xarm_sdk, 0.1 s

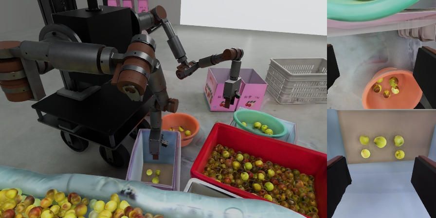R 427 -134 248, 0 0 -100, 35 -94 0, 57. L 673 310 326, 5 -17 -98, -21 -96 16, 61. Base. Camera 742 -724 952, -35 75 -56, 90 43 0
right.set_servo_cartesian([426.8, -134.4, 248.1, 180.0, 0.1, 20.4])
right.set_gripper_position(668)
left.set_servo_cartesian([672.8, 310.4, 326.4, 170.8, -5.1, -11.4])
left.set_gripper_position(721)
base.move(0.0, 0.0, 0.0)

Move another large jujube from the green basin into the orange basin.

right.set_servo_cartesian([427.3, -134.6, 253.3, 180.0, 0.1, 20.4])
right.set_gripper_position(662)
left.set_servo_cartesian([684.4, 312.0, 327.8, 170.8, -5.1, -11.4])
left.set_gripper_position(692)
